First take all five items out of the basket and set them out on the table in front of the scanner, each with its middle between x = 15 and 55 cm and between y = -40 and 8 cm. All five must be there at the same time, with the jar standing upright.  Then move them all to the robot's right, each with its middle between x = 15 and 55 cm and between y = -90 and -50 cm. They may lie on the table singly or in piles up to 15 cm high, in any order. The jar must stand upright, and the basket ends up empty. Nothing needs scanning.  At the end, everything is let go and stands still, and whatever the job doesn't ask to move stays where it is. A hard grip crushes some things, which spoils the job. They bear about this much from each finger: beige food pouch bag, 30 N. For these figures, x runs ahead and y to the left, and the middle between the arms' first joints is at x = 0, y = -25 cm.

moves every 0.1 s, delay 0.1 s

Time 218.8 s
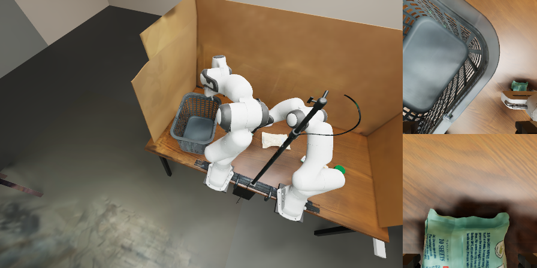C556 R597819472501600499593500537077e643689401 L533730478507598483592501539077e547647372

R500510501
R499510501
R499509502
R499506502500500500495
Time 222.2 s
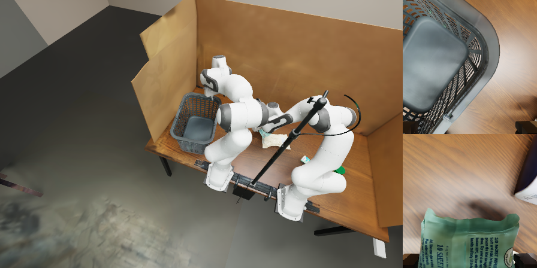C556 R626801459502600500590498543070e657667384 L533730478507598483592501539077e547647372

R538490476499496502500
R542490474499496502500
R533490477499496502500
R535490477499496502500
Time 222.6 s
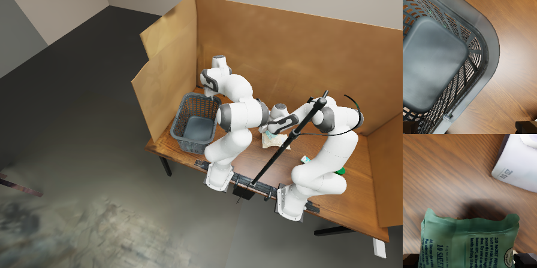C556 R638801455502600500589498545070e662665382 L533730478507598483592501539077e547647372

R536490476500496502500
R541491475500495502500
R533491477500496502500
R534491477499496501500
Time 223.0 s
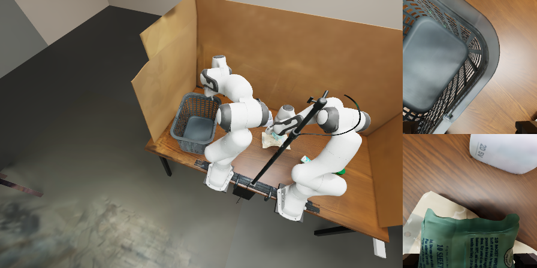C556 R650801452501600500588499547070e666664379 L533730478507598483592501539077e547647372

R536491477499496501500
R540491476500496501500
R532491478500496501500
R534492477500496501500
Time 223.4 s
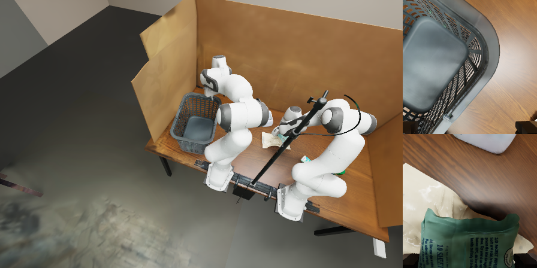C556 R661801449501600500587499549070e670663376 L533730478507598483592501539077e547647372

R536492477500496501500
R541492476500496501500
R533492478500496501500
R535492478500496501500
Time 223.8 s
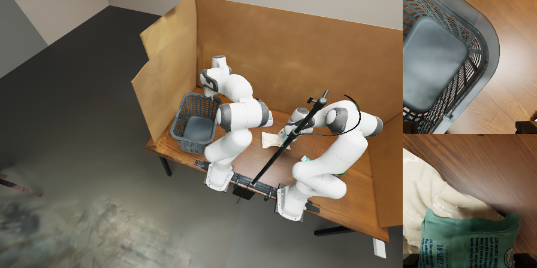C556 R672801446501600500586499552070e674662373 L533730478507598483592501539077e547647372

R537492477500496501500
R541492476500496501500
R533492479500496501500
R534493479500496501500
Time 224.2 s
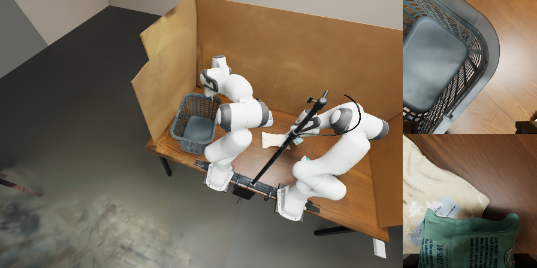C556 R684800442501600500584499554070e678661370 L533730478507598483592501539077e547647372

R535493478500496501500
R539493477500496501500
R531493480500496501500
R533493480500496501500
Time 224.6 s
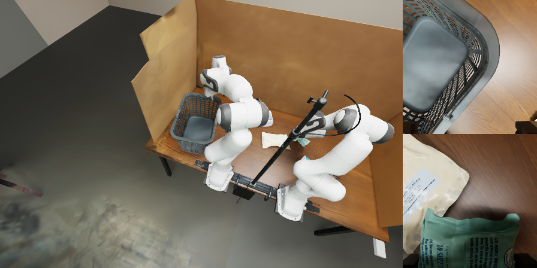C556 R695800439501600499583499556070e682661368 L533730478507598483592501539077e547647372

R535493481500496501500
R540493481500496501500
R533493484500497501500
R535494484500496501500
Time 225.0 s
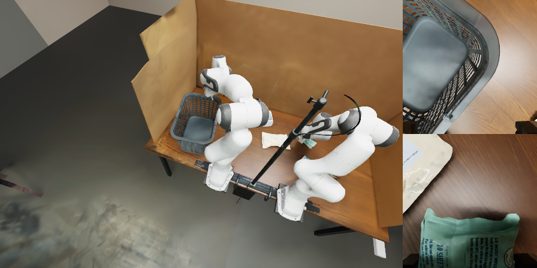C556 R706800434501600500582499558070e685661365 L533730478507598483592501539077e547647372

R536495484500496501500
R540496483500495502500
R532497486499496502500
R534498486499496502500e507501494
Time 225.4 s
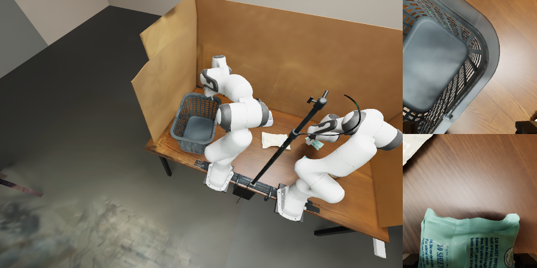C556 R718799431502600501580498560070e688661363 L533730478507598483592501539077e547647372

R535500486499496503500
R539500485498496503500
R531500487498496503500
R533500486498496503500
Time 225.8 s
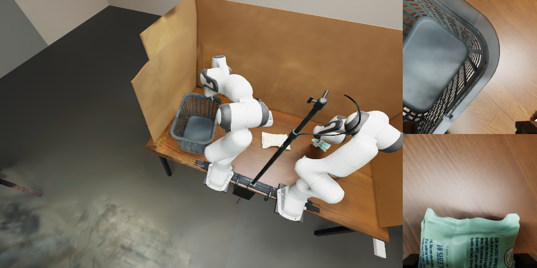C556 R729799428503600501578497562070e691662361 L533730478507598483592501539077e547647372

R535500486498496503500
R540500485498496503500
R531500488499496503500
R533501487499496504500
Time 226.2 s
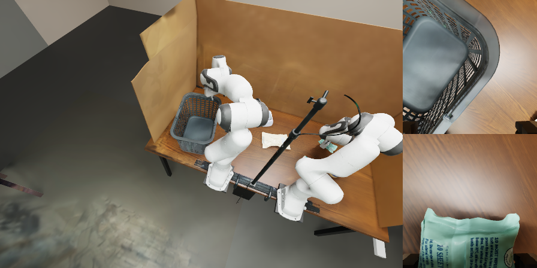C556 R740799424503600501577497564070e695664359 L533730478507598483592501539077e547647372

R534502487499496504500
R540502486499496504500
R531502488499496504500
R527514490499497504500
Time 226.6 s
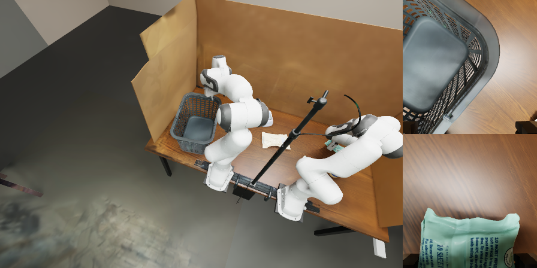C556 R752799421503600501575497566070e700666358 L533730478507598483592501539077e547647372

R522526492499497504500
R520533493499497504500
R515528495499497503500
R510527497500497502500
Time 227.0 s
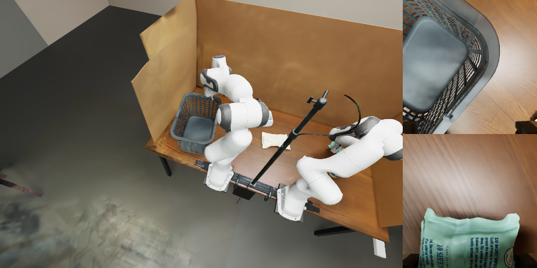C556 R759805418502600500575499566070e705671358 L533730478507598483592501539077e547647372

R505524499500496501500
R502522500500496501500
R501520501500497501500
R502516501
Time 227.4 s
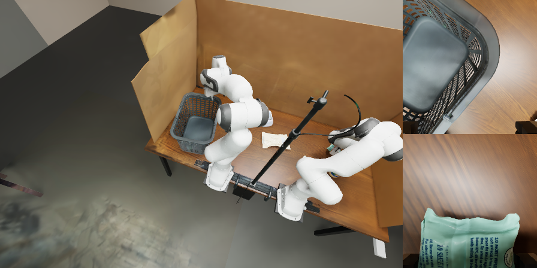C556 R760813418500600499575500567070e710677360 L533730478507598483592501539077e547647372

R502513500
R502510500
R502509500
R502509500
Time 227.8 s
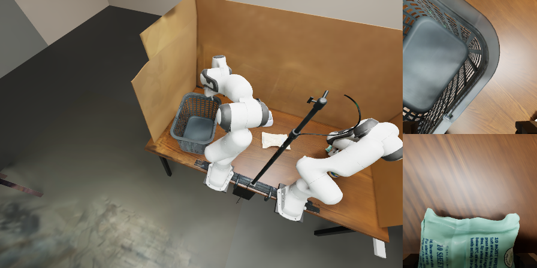C556 R760818418500600499574501567070e712680362 L533730478507598483592501539077e547647372

R502509500
R501506499
R501504499500498499514
R501501499500498499508
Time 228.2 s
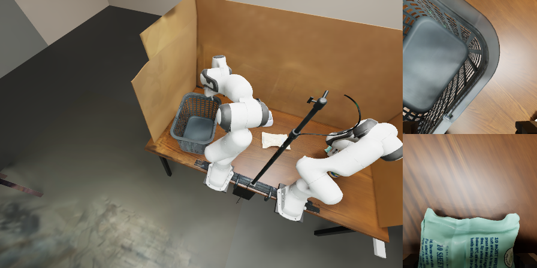C556 R760820418500600499574501567071e713682363 L533730478507598483592501539077e547647372

R501499499500498500507
hold
hold
hold
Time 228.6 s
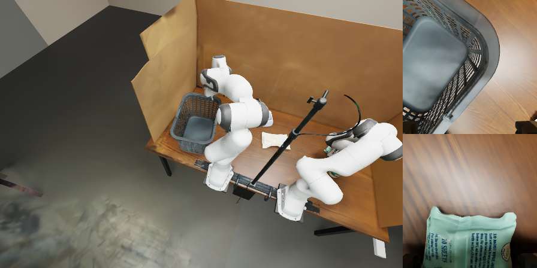C556 R761821418500600500574500568077e713682363 L533730478507598483592501539077e547647372

hold
hold
hold
hold
hold
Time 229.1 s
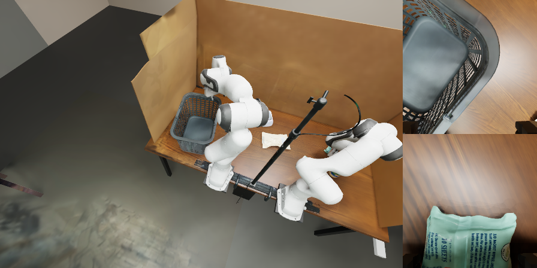C556 R761821418500600500573500569077e713682363 L533730478507598483592501539077e547647372

hold
hold
hold
hold
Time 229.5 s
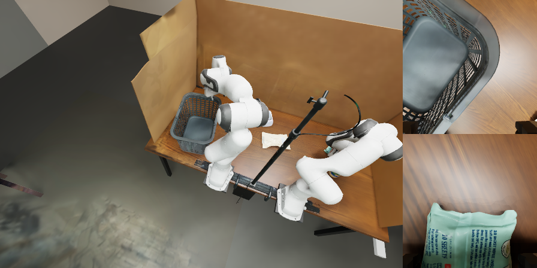C556 R761821418500600500572500569077e713682363 L533730478507598483592501539077e547647372

R498499501
R498481501
R498463501
R488450502500499500500
R476442502500498500500
R460456502500496500500
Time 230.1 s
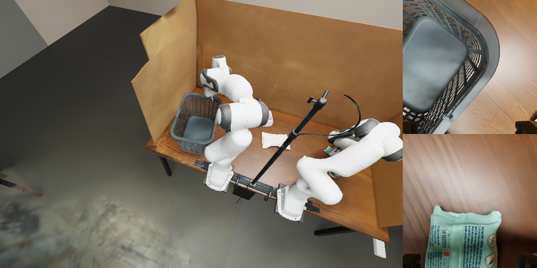C556 R761813420500600500572500569077e710678361 L533730478507598483592501539077e547647372

R448471502499494500500
R443485501499494501500
R454494499499496501500
R456496501500496500500
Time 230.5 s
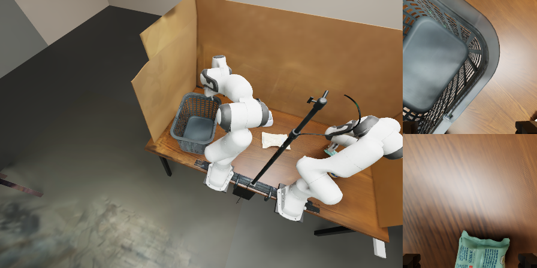C556 R749804422499600499567501575077e703669359 L533730478507598483592501539077e547647372

R457495504501497499500
R453495507502496498500
R460494506502497498500
R458493506501497497500
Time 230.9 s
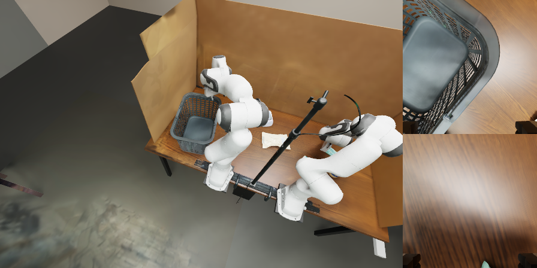C556 R736805423498600499562502579077e699667360 L533730478507598483592501539077e547647372

R457493506501497497500
R454493507502496497500
R461494505502497497500
R460494505502497497485
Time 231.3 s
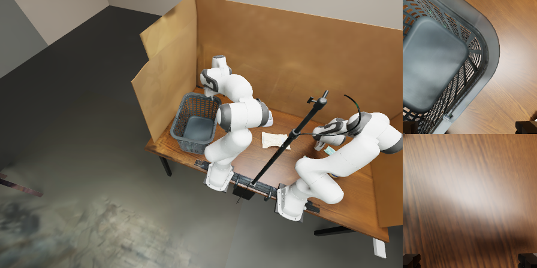C556 R724804426498600499557503582077e694665362 L533730478507598483592501539077e547647372

R459493505502496497485
R454493507502495497500
R462493506502497498506
R460493506502497498500
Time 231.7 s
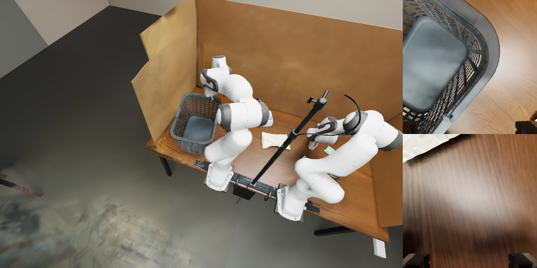C556 R712804428498600498551502586062e690663363 L533730478507598483592501539077e547647372

R459494506502496498500
R455494507502496497500
R462494506502497497500
R460494506502497497500
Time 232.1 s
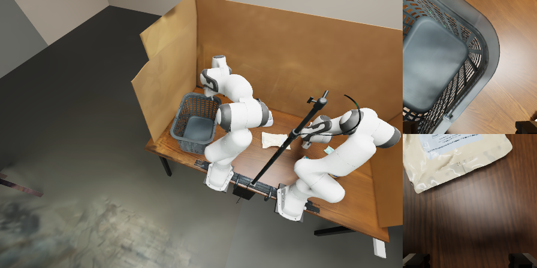C556 R700803431498600498546503589062e686662365 L533730478507598483592501539077e547647372

R459494507502496498500
R455494508502495498500
R463494506503497498500
R461494506503497498500
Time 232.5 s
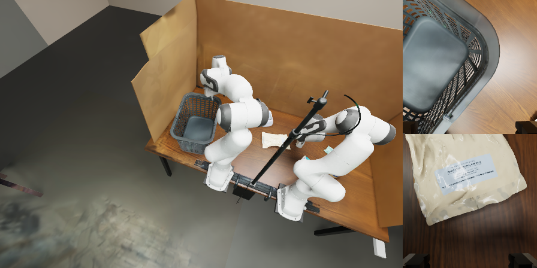C556 R688803433498600498540503591062e681661367 L533730478507598483592501539077e547647372

R460494506503496498500
R455494507502496498500
R462494506502497498500
R461494507502497498500
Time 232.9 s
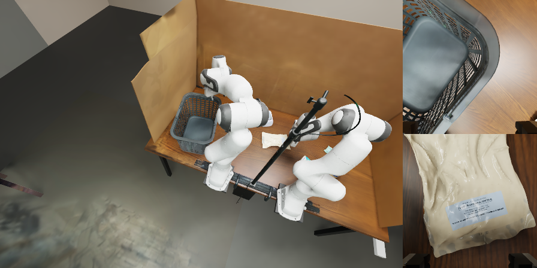C556 R676802435499600498535502594062e678660369 L533730478507598483592501539077e547647372

R460494507502496498500
R456495507502495498500
R464495506502497498500
R462495507502497498500
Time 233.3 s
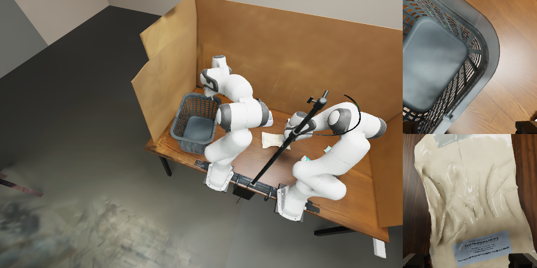C556 R664802438499600498529502596062e674660371 L533730478507598483592501539077e547647372

R461495509502496498500
R457495511502495498500
R464496511501497499500
R462496511501497499500
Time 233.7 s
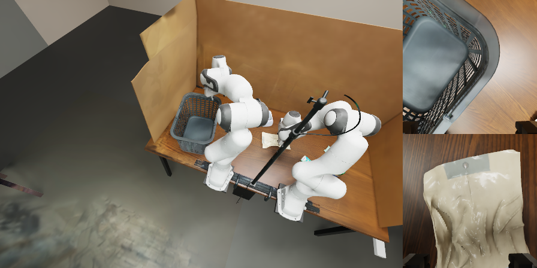C556 R652801439499600499523501597062e670660372 L533730478507598483592501539077e547647372

R461498512500497499500
R458499513500496499500
R463500512500497499500
R465501512500497499500
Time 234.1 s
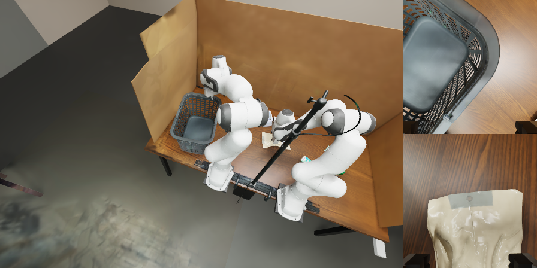C556 R641799441499600500517500599062e666660374 L533730478507598483592501539077e547647372

R470502511
R474503510500499499500
R477503509500499499500
R480503508
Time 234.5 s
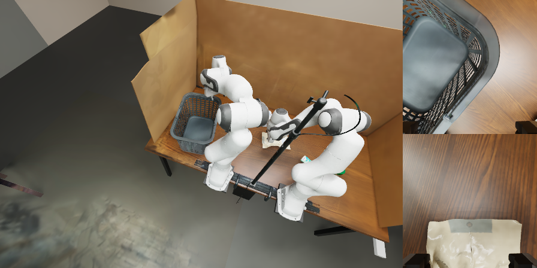C556 R632799443499600500513500599062e663661376 L533730478507598483592501539077e547647372

R483503508500500499500
R485503507
R486503507500500499500
R487503507
